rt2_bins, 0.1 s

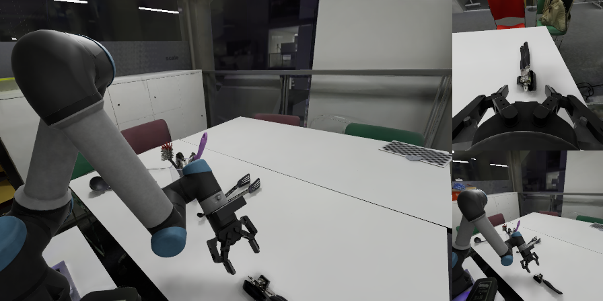R 417 -326 74, -7 -67 -74, -99 11 -1, 85. Camera 107 -584 587, 65 63 -41, 68 -73 -6

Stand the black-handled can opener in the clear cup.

0 128 125 125 128 128 128 0
